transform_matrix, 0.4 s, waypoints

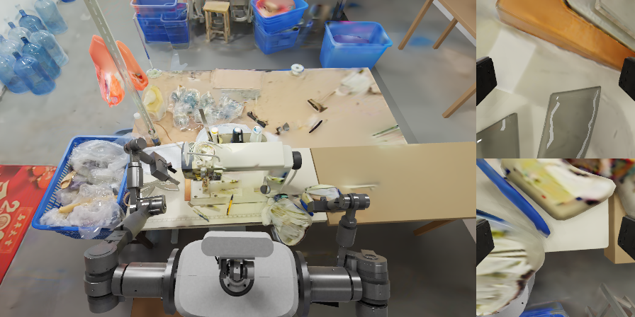R 392 -422 80, 25 2 -97, 2 -100 -2, 94. L 584 363 52, -4 -55 -83, -89 -36 29, 94. Camera -85 3 1316, 54 0 -84, 2 -100 1
right matrix: 0.969 0.021 0.247 0.392 0.017 -1.000 0.020 -0.422 0.248 -0.015 -0.969 0.080; gripper: 0.094
left matrix: 0.462 -0.886 -0.044 0.584 -0.749 -0.363 -0.554 0.363 0.475 0.289 -0.831 0.052; gripper: 0.094

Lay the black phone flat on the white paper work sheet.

right matrix: 0.969 0.020 0.246 0.392 0.016 -1.000 0.019 -0.422 0.246 -0.015 -0.969 0.080
left matrix: 0.096 -0.995 0.014 0.618 -0.653 -0.074 -0.754 0.309 0.751 0.064 -0.657 0.056
